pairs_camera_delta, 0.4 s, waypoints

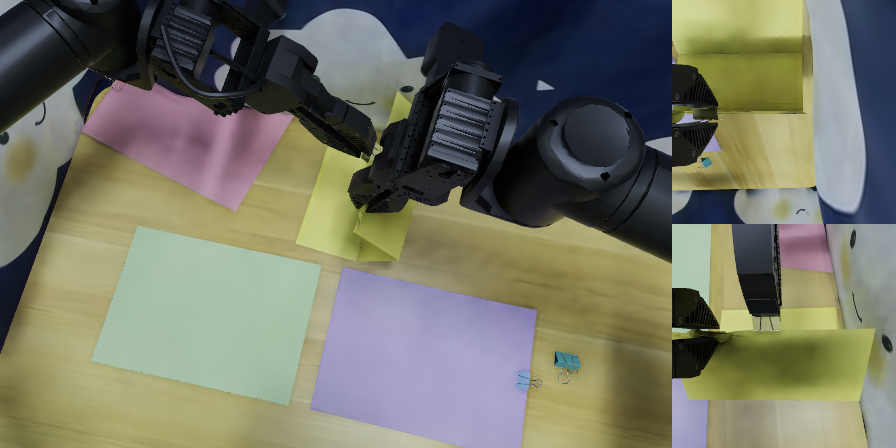R 41 -32 668, -28 20 94, 91 36 20, 9. L 32 -103 673, 67 40 62, 68 0 -74, 16. Camera 793, 0 -29 -96

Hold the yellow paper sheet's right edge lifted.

R: position x=+0 y=+0 z=+0 grip=-9 | L: position x=+9 y=+5 z=+6 rotation rx=+0.0 ry=+0.1 rz=+0.0 grip=+20
